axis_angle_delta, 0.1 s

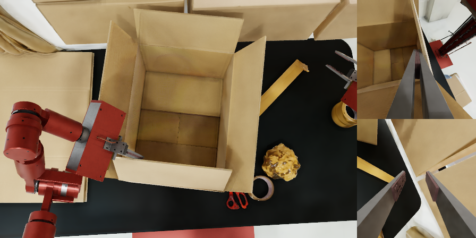R 643 -426 241, 73 43 -53, 68 -41 60, 39. L 367 158 364, -23 -59 -78, -95 32 3, 0. Camera 285 60 1221, 20 -1 -98, -4 -100 0

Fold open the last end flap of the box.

right position: 0.0 0.0 0.0; rotation: -0.59 -0.69 0.42 0.1; gripper: 4.0
left position: -1.3 0.4 0.3; rotation: -0.92 0.40 -0.04 1.6
